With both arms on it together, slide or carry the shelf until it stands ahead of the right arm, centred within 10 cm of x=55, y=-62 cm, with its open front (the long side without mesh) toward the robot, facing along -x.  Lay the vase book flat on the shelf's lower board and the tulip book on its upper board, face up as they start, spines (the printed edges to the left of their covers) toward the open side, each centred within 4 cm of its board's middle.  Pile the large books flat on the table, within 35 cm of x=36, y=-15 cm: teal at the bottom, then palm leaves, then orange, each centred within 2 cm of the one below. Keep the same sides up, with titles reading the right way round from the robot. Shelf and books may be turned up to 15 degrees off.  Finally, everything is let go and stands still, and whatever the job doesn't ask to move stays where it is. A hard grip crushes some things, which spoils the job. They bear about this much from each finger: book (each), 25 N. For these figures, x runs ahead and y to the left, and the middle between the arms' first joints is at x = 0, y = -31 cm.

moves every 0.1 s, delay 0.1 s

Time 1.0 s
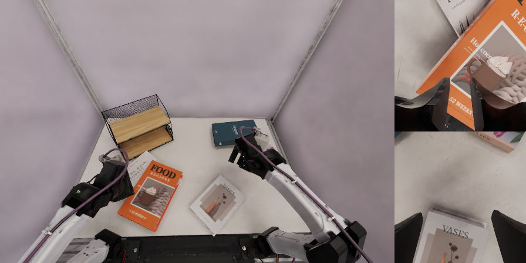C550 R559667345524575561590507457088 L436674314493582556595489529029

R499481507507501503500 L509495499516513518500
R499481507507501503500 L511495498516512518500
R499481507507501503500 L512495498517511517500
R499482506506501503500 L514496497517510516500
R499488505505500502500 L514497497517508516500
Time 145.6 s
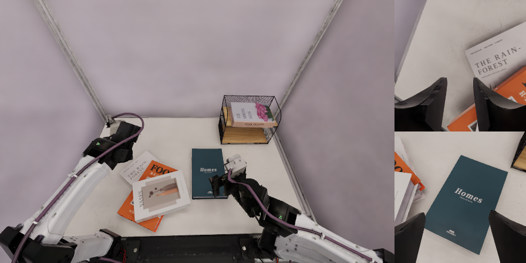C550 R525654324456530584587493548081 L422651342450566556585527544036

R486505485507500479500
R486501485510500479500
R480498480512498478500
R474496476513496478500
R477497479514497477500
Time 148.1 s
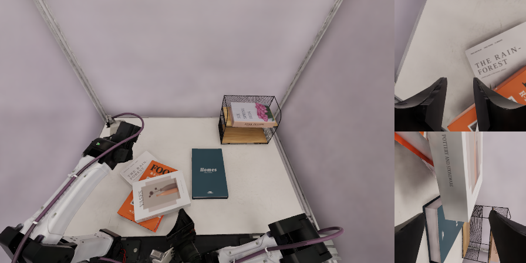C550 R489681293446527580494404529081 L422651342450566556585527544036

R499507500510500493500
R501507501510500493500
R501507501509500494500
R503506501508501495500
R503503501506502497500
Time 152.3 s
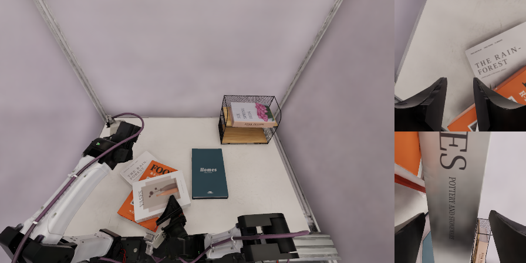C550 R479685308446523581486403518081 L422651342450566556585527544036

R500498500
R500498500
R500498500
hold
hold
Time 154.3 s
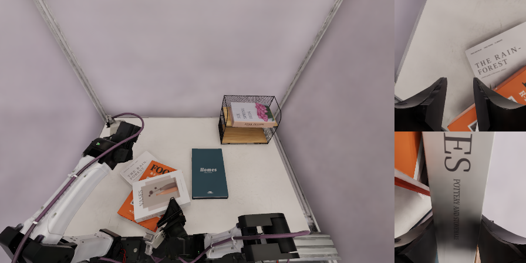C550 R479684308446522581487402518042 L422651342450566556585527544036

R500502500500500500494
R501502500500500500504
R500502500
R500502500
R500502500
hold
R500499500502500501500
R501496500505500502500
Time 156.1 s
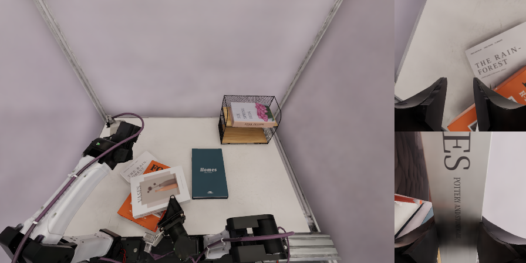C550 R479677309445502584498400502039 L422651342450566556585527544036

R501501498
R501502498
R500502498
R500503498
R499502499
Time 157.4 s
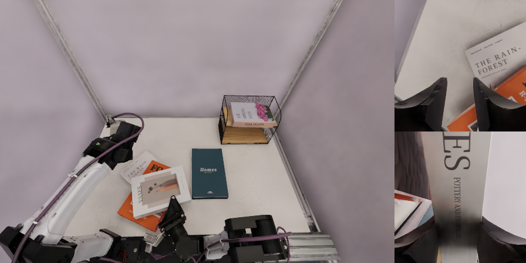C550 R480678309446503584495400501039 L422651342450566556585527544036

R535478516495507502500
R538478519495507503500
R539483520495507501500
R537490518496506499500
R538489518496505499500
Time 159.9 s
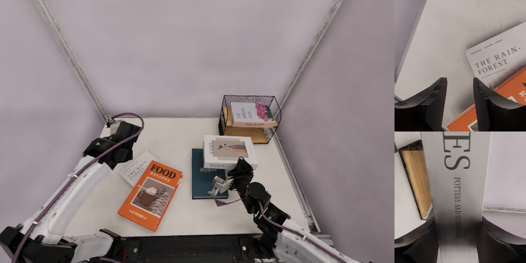C550 R552658344473516595499401516039 L422651342450566556585527544036

R523503515497495499500
R522501515498493500500
R519500515499493500500
R523500516500493500500
R520501518501491500500
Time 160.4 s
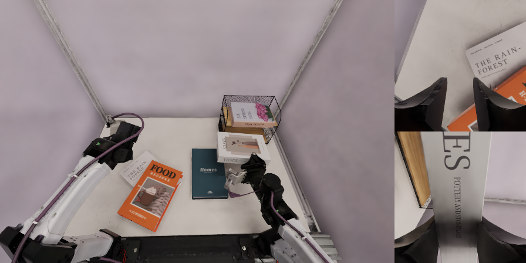C550 R567661351479521595499402521039 L422651342450566556585527544036

R514497516503490501500
R515495517505492501500
R512494517507491501500
R513495517508491500500
R518498517507493500500
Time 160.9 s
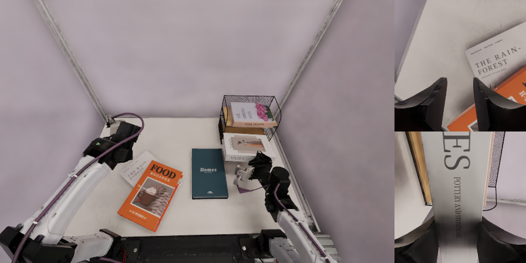C550 R578667358476525594500403526039 L422651342450566556585527544036

R514500515507493500500
R509499513507493500500
R508499512507493499500
R508500512507494499500
R508502511507495499500
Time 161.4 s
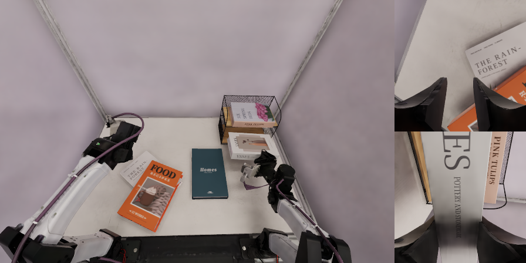C550 R585673363474524594500403525039 L422651342450566556585527544036

R507505510506495499500
R506505509506495499500
R507504509506496499500
R506505509507496499500
R505507509506496499500
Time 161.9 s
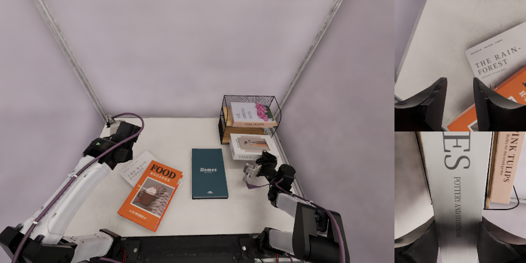C550 R589681367473524593500403525039 L422651342450566556585527544036

R504508508506496499500
R503507508506496498500
R502506510507497498500
R502507511506497498500
R502508515506497499500
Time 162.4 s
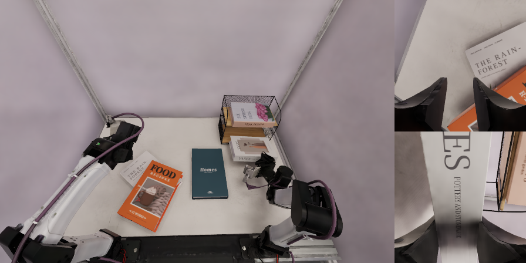C550 R591691370472524593500403525039 L422651342450566556585527544036

R502506519507497498500
R502498530508497498500
R502490541509498498500
R502481549510498498500
R500482552507498499500
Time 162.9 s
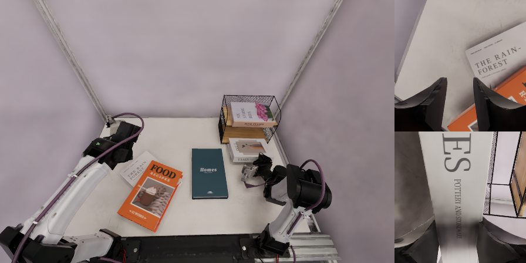C550 R592698378472524593499403525039 L422651342450566556585527544036

R500484552506499499500
R501486547504500500500
R501488538503500501500
R501491532
R502494527
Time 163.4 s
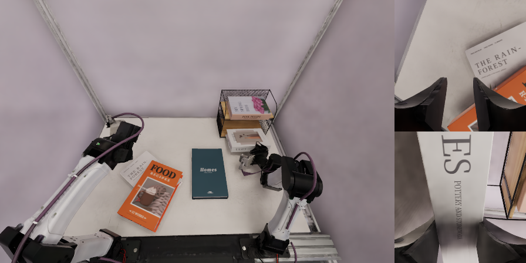C550 R590694393470519594497402519039 L422651342450566556585527544036

R502498524
R501499521
R501497518
R501498515
R501500514
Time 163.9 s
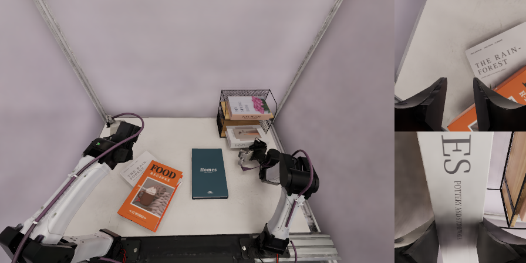C550 R591695399471520594497402520039 L422651342450566556585527544036

R501502513
R500500511
R500500509
R499501507
R499501506
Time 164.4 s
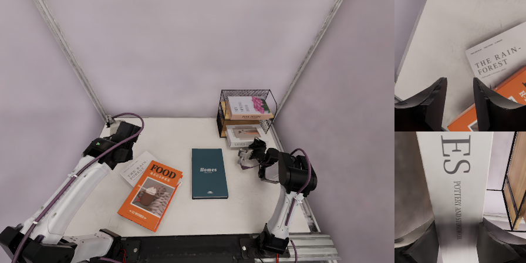C550 R591696401471519594497402519039 L422651342450566556585527544036

R499500506
R499500506
R500500506
R500500506
R500500505
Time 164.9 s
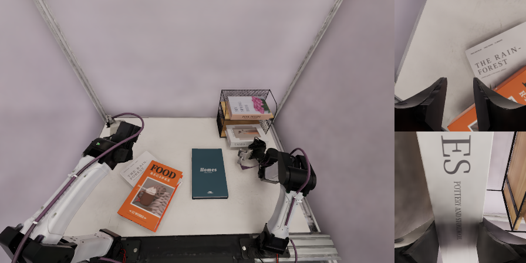C550 R591697401471519594497402519039 L422651342450566556585527544036

R499500503
hold
hold
hold
hold
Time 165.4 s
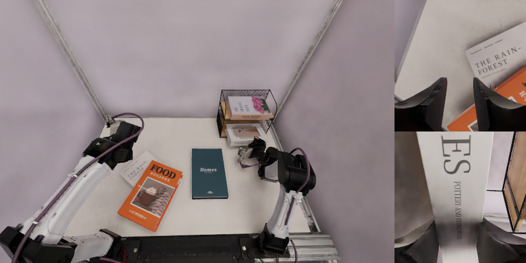C550 R591696402471518594499402519039 L422651342450566556585527544036

hold
R500501499499500500540
R500501499499500500540
R500500499500500500534
R501496500502500499506
R501494500503500498500
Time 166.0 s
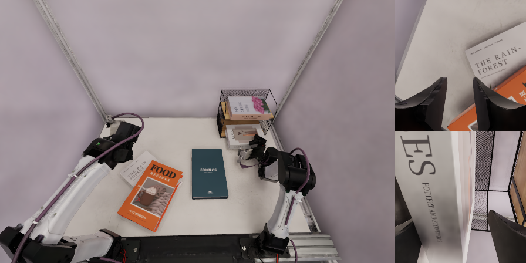C550 R591698402471521593500402522080 L422651342450566556585527544036

R501494500503500498500
R501495500503500498500
R501495500
R501495500
R501497500
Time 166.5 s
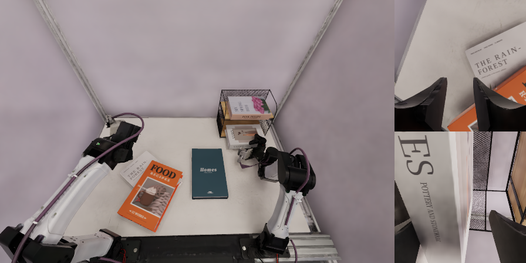C550 R591697402471519594500402520081 L422651342450566556585527544036

R500500500499500498500
R500502500497500498500
R500504501495500497500
R499505501492499497500
R498504502491499496500
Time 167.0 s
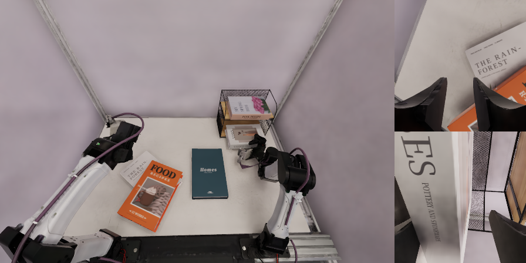C550 R591698402470522593497402522081 L422651342450566556585527544036

R498501504491500495500
R498501504490500495500
R499501503490500495500
R499500502489500495500
R499499501489500495500
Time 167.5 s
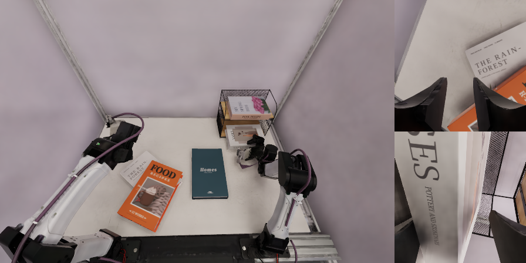C550 R590700403471532590491405531081 L422651342450566556585527544036

R500499500489500496500
R500499499489500496500
R501499497489500497500
R501500496488501497500
R501500494488501497500
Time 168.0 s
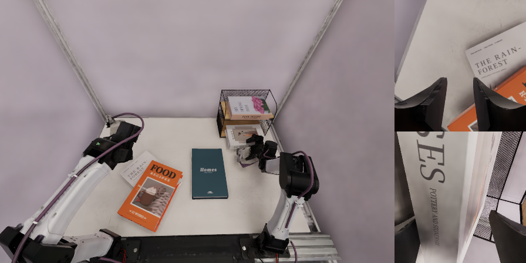C550 R590701403473543586486410540081 L422651342450566556585527544036

R501500493487501497500
R501500490487500497500
R501500489487500498500
R502500484488500498500
R504500480490500499500
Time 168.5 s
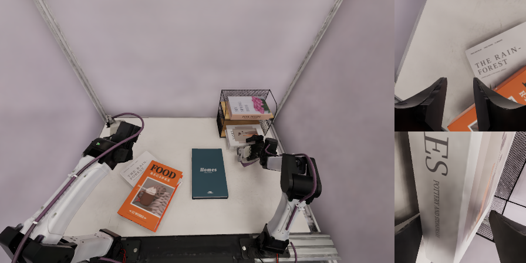C550 R591702400476553581482415550081 L422651342450566556585527544036

R504499477492500499500
R503498476495501500500
R499498476498501501500
R497499478500501502500
R494496485503500502500
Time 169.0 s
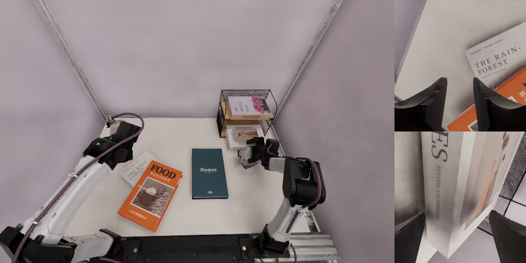C550 R591702394476557579481418554081 L422651342450566556585527544036

R492490491507500503500
R490487494509501504500
R489485494510501505500
R486484496510500505500
R485482497511500505500
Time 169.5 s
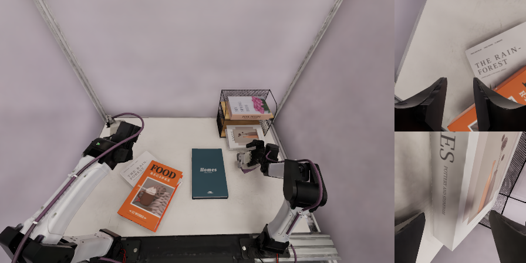C550 R589701392476550583482414547081 L422651342450566556585527544036

R485482498511500505500
R485482497511500506500
R486482498511500506500
R486483498511501506500
R487485500510501505500
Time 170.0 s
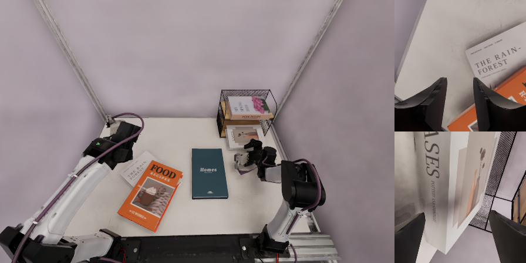C550 R584697391473539588485408536081 L422651342450566556585527544036

R487488501510501505500
R492493507507501505500
R495500512503501504500
R499505517500502504500
R500502524500502503500
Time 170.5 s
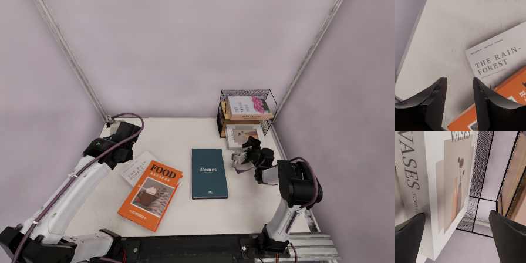C550 R580694394471530591488405527081 L422651342450566556585527544036

R500498528500501503500
R500499527
R500503522498501503500
R499507518496501503500
R498511510495501503500
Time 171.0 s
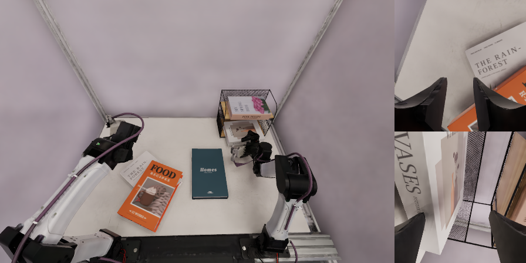C550 R580690403472525592488403523081 L422651342450566556585527544036

R498512505495501503500
R499511497495501503500
R499510492495501503500
R499510485495501503500
R499510480495501503500
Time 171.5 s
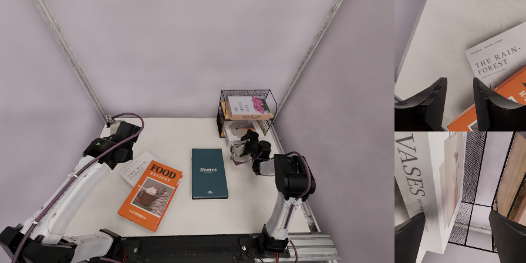C550 R580692404472527592488404524081 L422651342450566556585527544036

R499508477496501503500
R500497481
R500490486
R501489490502501502500
R501491490
